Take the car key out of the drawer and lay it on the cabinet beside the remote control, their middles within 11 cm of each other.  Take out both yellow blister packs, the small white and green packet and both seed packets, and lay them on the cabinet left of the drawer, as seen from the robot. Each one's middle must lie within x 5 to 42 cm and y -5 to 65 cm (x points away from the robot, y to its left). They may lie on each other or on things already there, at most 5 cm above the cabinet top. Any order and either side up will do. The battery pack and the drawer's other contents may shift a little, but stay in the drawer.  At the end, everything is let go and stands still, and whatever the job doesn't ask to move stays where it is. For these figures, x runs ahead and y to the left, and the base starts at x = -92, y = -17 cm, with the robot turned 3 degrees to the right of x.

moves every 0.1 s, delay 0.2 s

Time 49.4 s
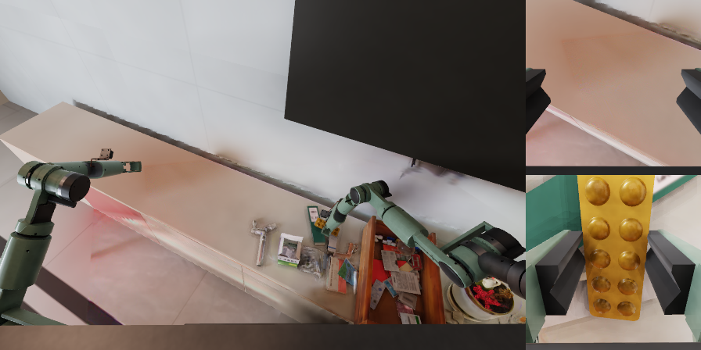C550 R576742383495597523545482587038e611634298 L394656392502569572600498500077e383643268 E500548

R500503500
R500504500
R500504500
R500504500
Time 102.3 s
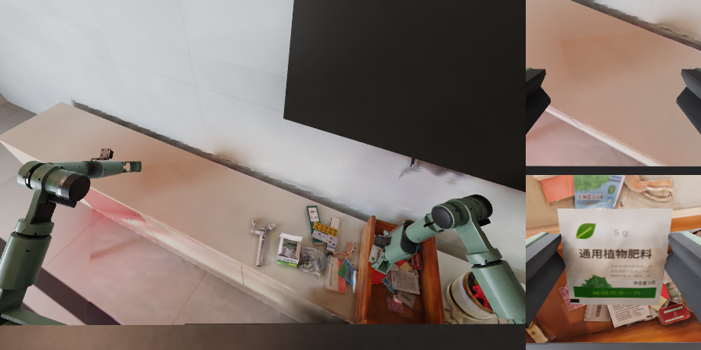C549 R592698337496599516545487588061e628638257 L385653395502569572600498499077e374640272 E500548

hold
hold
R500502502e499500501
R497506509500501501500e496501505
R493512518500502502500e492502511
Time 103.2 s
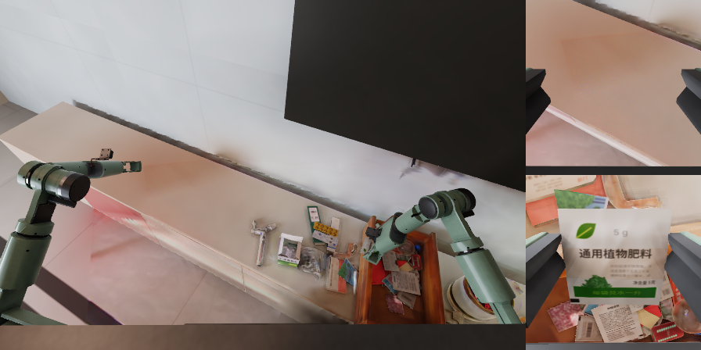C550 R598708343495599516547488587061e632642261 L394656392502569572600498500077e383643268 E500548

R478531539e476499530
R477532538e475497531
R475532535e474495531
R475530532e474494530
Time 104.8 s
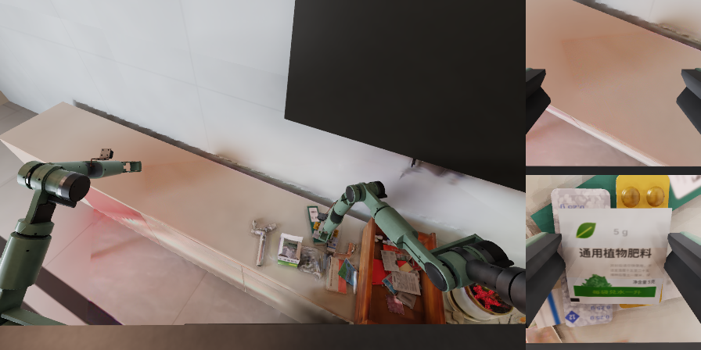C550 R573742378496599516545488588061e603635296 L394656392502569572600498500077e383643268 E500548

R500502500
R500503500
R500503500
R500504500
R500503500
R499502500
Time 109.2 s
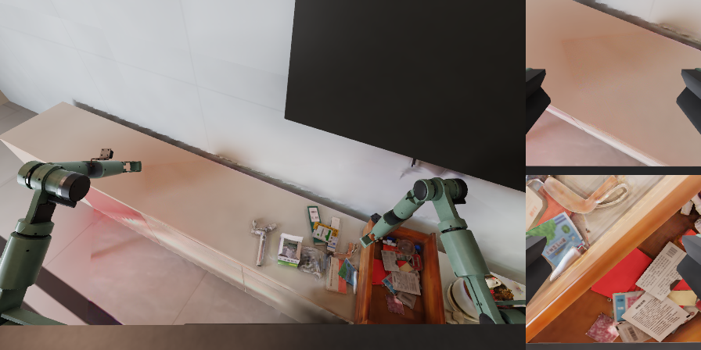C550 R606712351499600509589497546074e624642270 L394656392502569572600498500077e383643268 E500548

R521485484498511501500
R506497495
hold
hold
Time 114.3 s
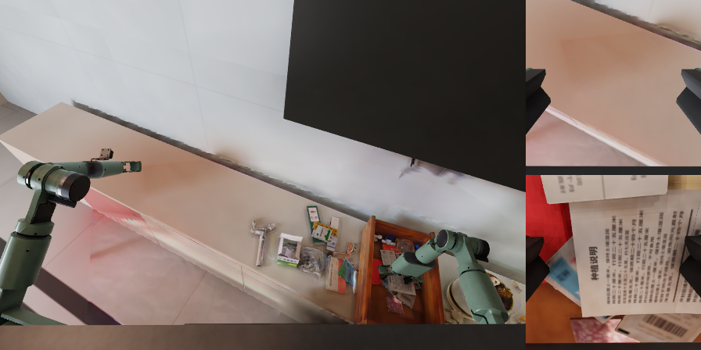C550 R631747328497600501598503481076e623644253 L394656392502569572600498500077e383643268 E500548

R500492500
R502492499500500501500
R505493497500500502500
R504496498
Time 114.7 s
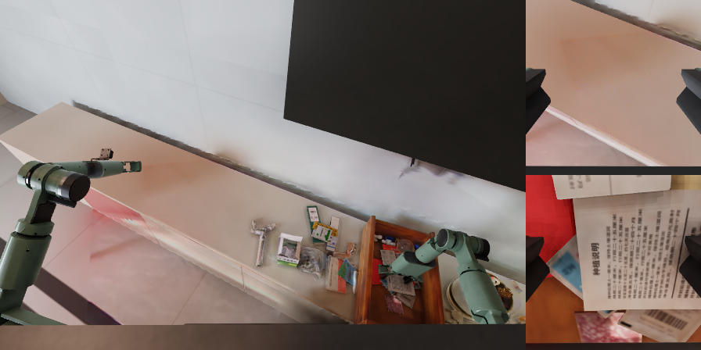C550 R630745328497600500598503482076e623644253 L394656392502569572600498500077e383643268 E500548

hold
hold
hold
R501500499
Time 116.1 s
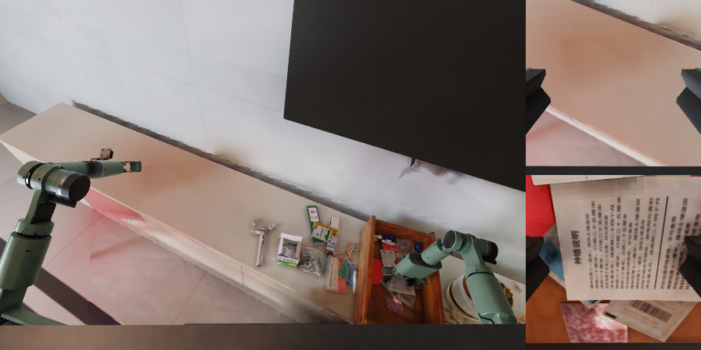C550 R632745326495600500598505482076e625644251 L394656392502569572600498500077e383643268 E500548

R500503500
R501504500
R500503500
R500503500
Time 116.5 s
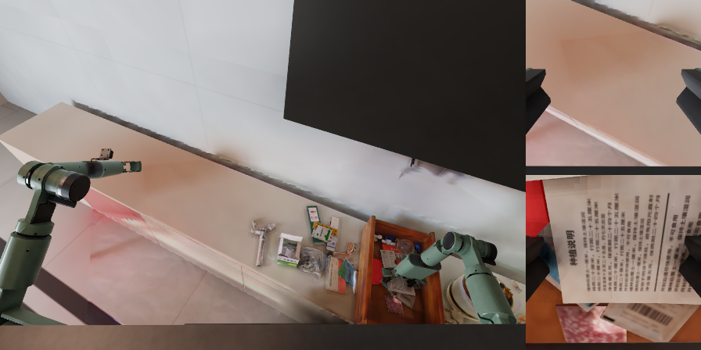C550 R633746325495600500598505482076e625644251 L394656392502569572600498500077e383643268 E500548

R500500500
R500500500
hold
hold
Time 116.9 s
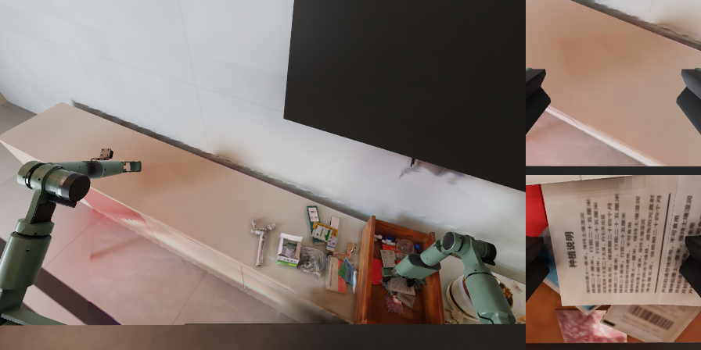C549 R624744329495600500598505482076e616641255 L385653396502569572600498499077e374640272 E500548

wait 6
R501501500499500497495
R502502500499500494495
R502502500499500494492
R501501500499500495494
R500501500500500497495
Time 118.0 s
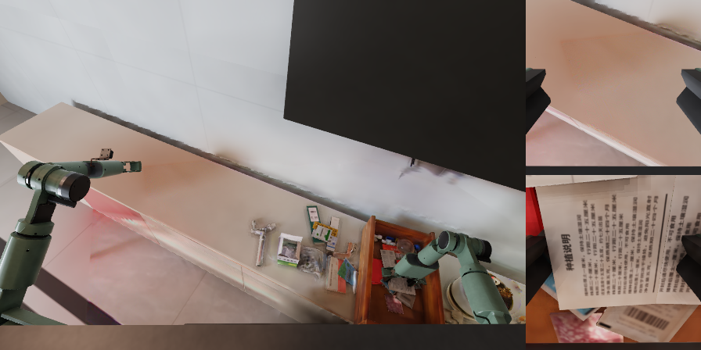C549 R625744329501600499598499481073e614641255 L385653396502569572600498499077e374640272 E500548

hold
R500501498
R501498499
hold
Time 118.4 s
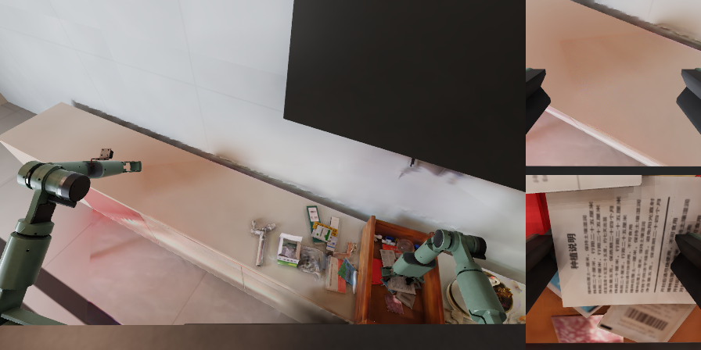C549 R624743330504600499598496482069e613641256 L385653396502569572600498499077e374640272 E500548

hold
hold
R501501499500500500491
R502501499500500501491
R503499499500500500490
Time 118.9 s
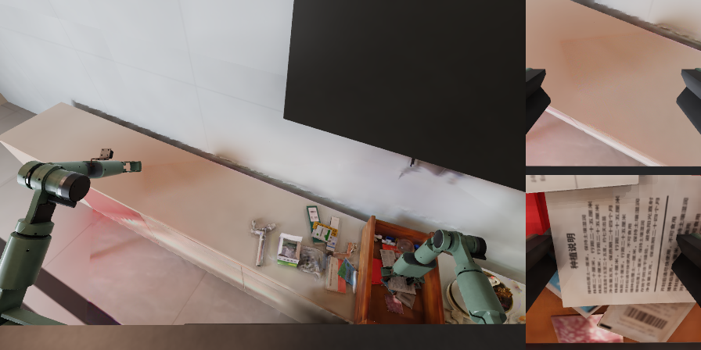C549 R625743330504600499598496482069e613641255 L385653396502569572600498499077e374640272 E500548

R505497498499500500495
R503497498
R502499499
hold
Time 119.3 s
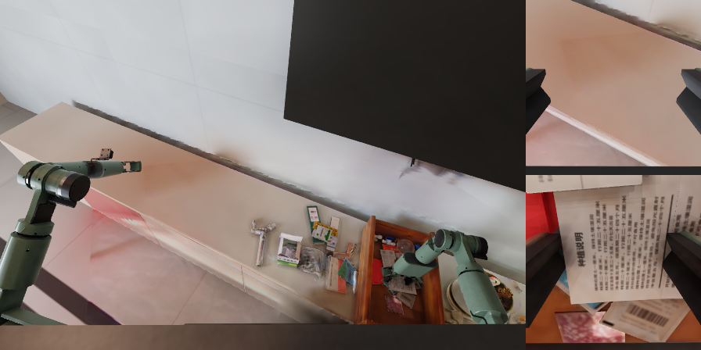C550 R633746327503600499598497482059e623644252 L394656392502569572600498500077e383643268 E500548

hold
R500499499501500505500
R500498499502500510500
R499499497501501506500
R497500496
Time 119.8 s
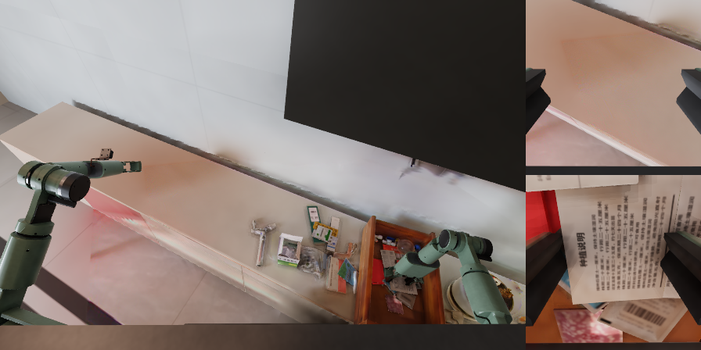C550 R634745326498600500599502483058e624644252 L394656392502569572600498500077e383643268 E500548

R493501492
R491501490
R491503489
R491504491
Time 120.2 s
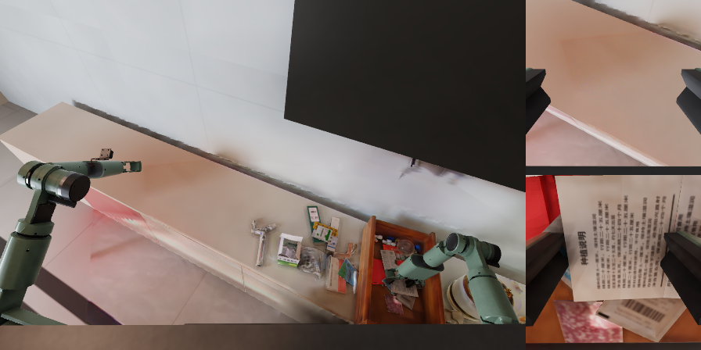C550 R633745324495600501598505482058e625644249 L394656392502569572600498500077e383643268 E500548

R492503491
R493501492
R494499492
R494499493
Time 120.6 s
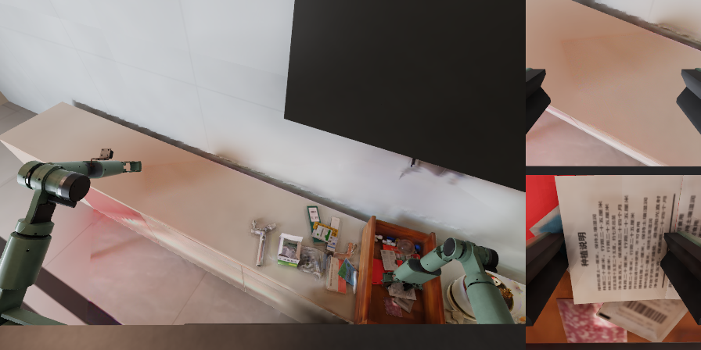C550 R630746322496600501598504482058e623644246 L394656392502569572600498500077e383643268 E500548

R494500493
R495500494
R496501495
R496501495
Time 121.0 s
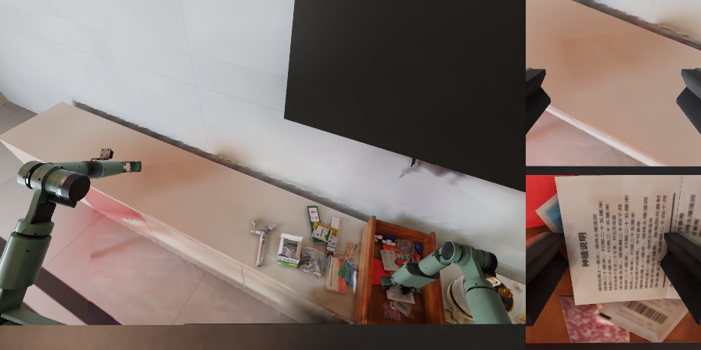C550 R627746318495600501598505482058e621644243 L394656392502569572600498500077e383643268 E500548

R497501496
R497501496
R497500497
R497500496
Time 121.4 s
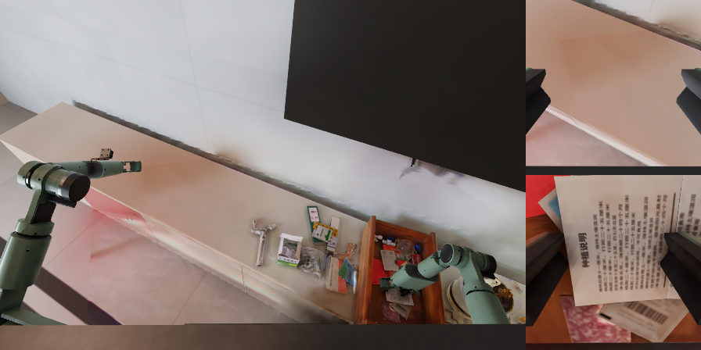C550 R626746317495600501598505482058e620644241 L394656392502569572600498500077e383643268 E500548

R497500496
R497501497
R497501497
R497500496
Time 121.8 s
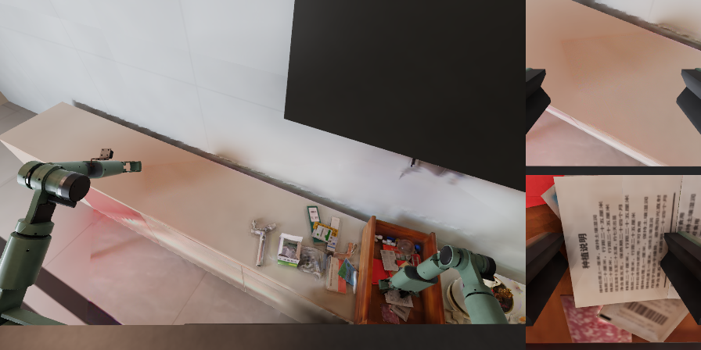C550 R625746316495600501598505482058e620644240 L394656392502569572600498500077e383643268 E500548

R497500496
R497501496
R497501497
R498501497
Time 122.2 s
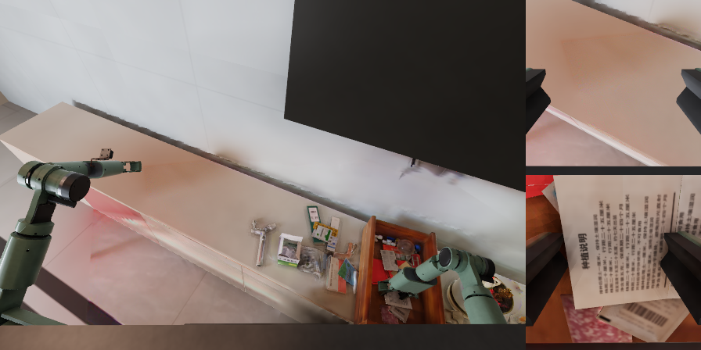C550 R624746314495600501598505482058e619644239 L394656392502569572600498500077e383643268 E500548

R499500499
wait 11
R500499500500500499504
R501498501500500498500
R502500500500500498512
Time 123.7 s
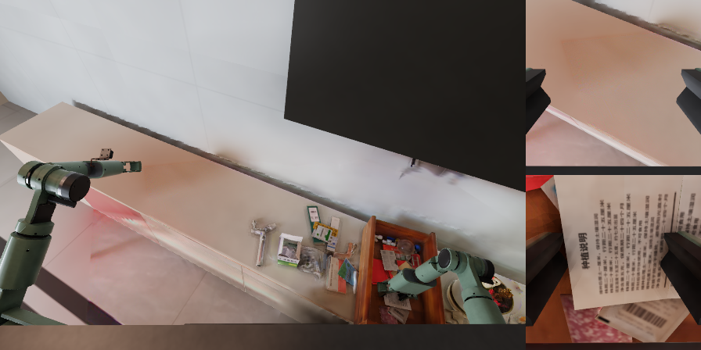C550 R623746314495600501598505482058e619644238 L394656392502569572600498500077e383643268 E500548

R503502500500500498511
R503502500500500499508
R502502500500500500507
R502502500500500500506
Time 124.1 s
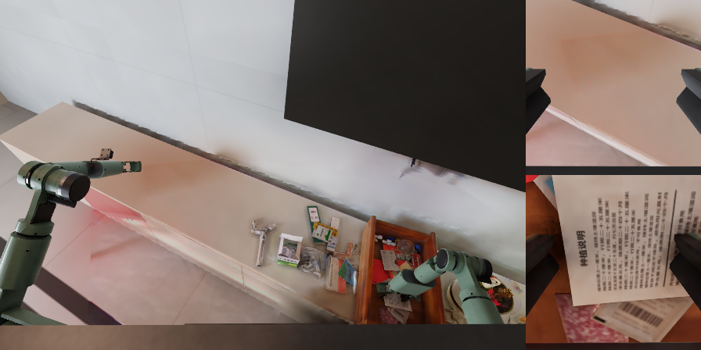C550 R624746313498600500598502482068e618644238 L394656392502569572600498500077e383643268 E500548

R503503500500500500505
R502503500501500502500
R500502500501500504500
hold
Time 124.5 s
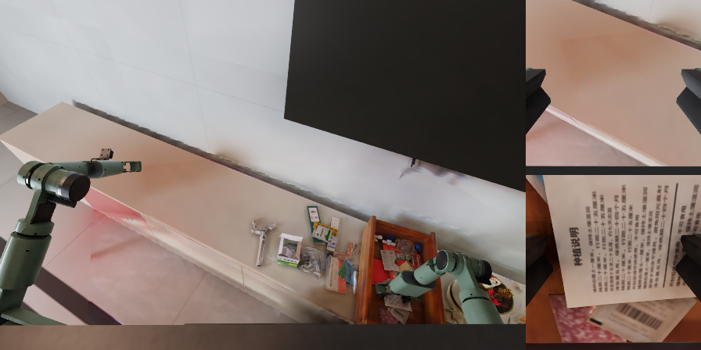C550 R624748312497600500598503482073e618644238 L394656392502569572600498500077e383643268 E500548

hold
hold
hold
R501499500
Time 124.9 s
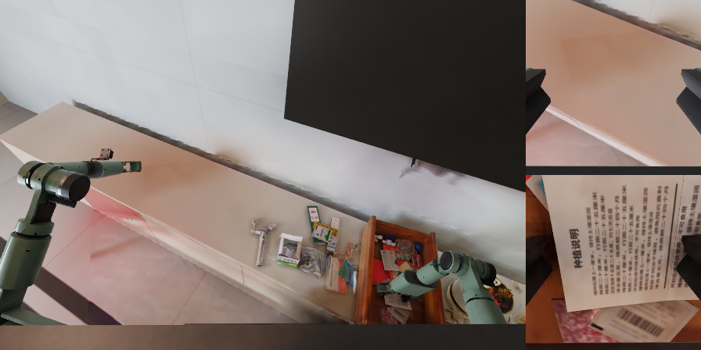C550 R624748313494600501598506482074e619644238 L394656392502569572600498500077e383643268 E500548

R502498500
R502499500
R503500500
R502502500
R501503500
R500502500
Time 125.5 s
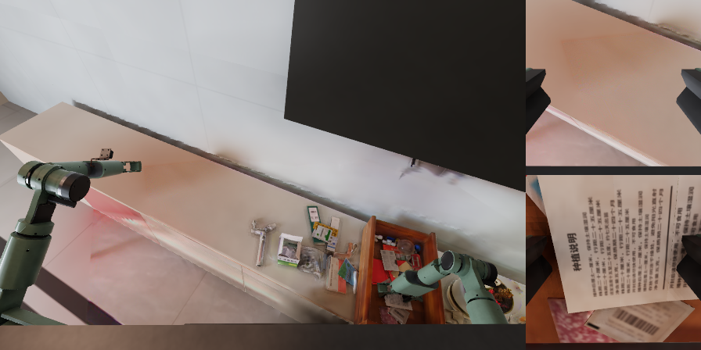C550 R625748313494600500598506482074e620644238 L394656392502569572600498500077e383643268 E500548

hold
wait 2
R502499500500500500494
R503498500500500501494
R503498500500500501491
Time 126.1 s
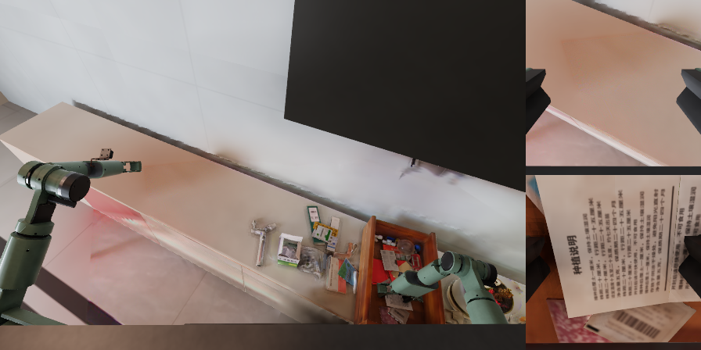C550 R624748312494600500598506482075e620644238 L394656392502569572600498500077e383643268 E500548

R503498499500499499494
R502500499500499497495
R502501500499500495500
R501501500499500495500
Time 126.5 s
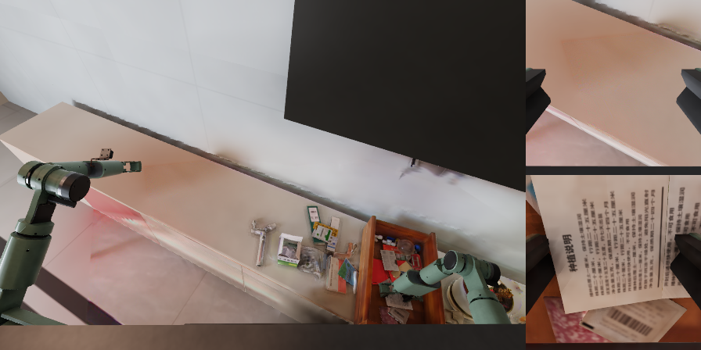C550 R626747313494600501598506483068e621644238 L394656392502569572600498500077e383643268 E500548

R501501500500500496500
hold
hold
hold
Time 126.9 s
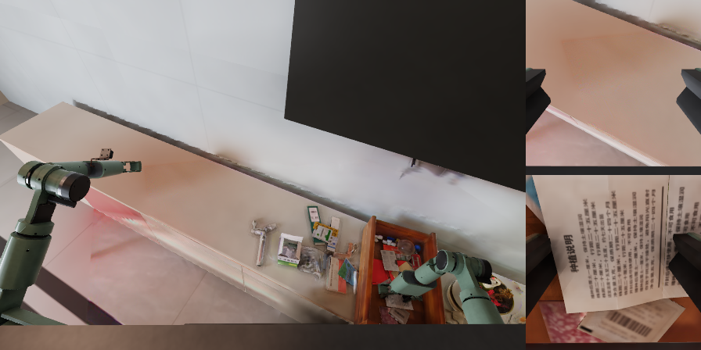C550 R626748312500600500599500483066e619644238 L394656392502569572600498500077e383643268 E500548

hold
R501499500500500501493
R502499500500500502493
R503499499500500501489
R503499499500500500492
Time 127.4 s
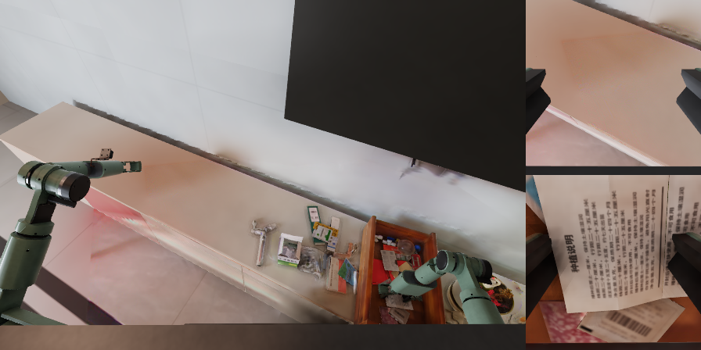C550 R626748313499600500598501483064e619644238 L394656392502569572600498500077e383643268 E500548

R502499500500500500493
R500500499500500500495
R500500499500500500495
hold
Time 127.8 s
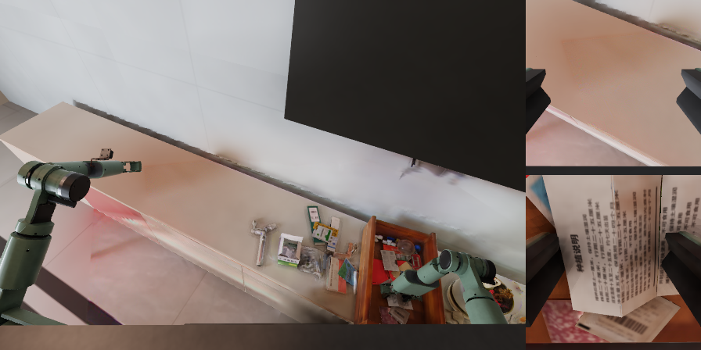C550 R626747313498600500598502482059e620644238 L394656392502569572600498500077e383643268 E500548

R501501500500500500506
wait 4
R501499499500500501504
R502499499
R502499499500500502490
R504498499500500503490
R504498499500500502480
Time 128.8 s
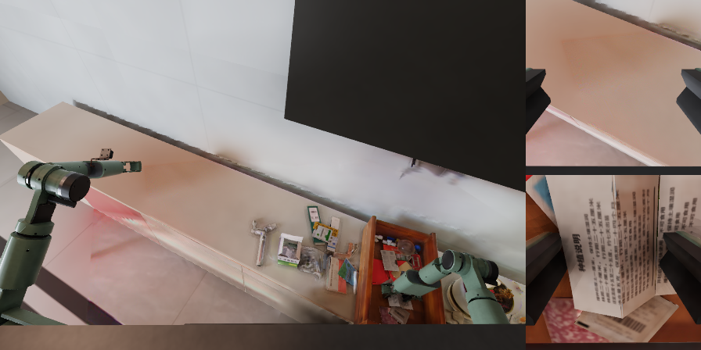C550 R627747313496600501598504482057e621644238 L394656392502569572600498500077e383643268 E500548

R504499499500500501483
R507495499500500500483
R502492499500500500483
R500489497500500500484
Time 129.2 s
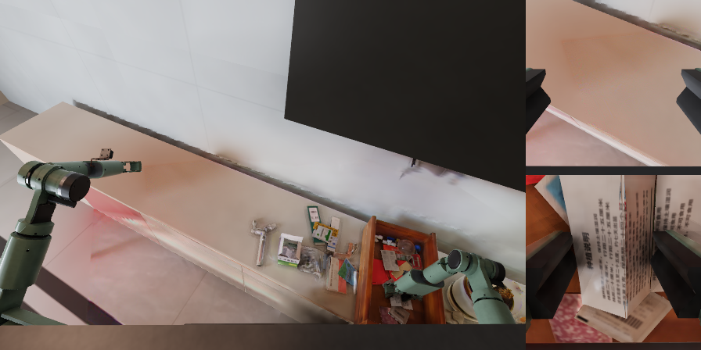C550 R628745313493600501598507483046e622644237 L394656392502569572600498500077e383643268 E500548

R499486496500500500486
R496478501500500500487
R494470506500500500487
R488465516502500499488
